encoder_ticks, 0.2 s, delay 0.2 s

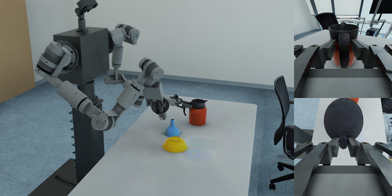R joints 149 -72 -95 -89 67 116 -40, 431 -128 319, 0 56 -83, 100 7 4, 22. L joints 98 98 -64 -89 80 67 -95, 467 456 132, 86 41 -29, 43 -90 0, 40. Camera 928 -1684 976, -32 88 -34, 94 34 0
3739,1230,970,1041,2815,3373,1598,22,3159,3163,1317,1040,2964,2810,972,40

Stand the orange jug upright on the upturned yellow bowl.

3735,1230,969,1042,2816,3372,1593,0,3156,3160,1320,1041,2961,2812,969,0
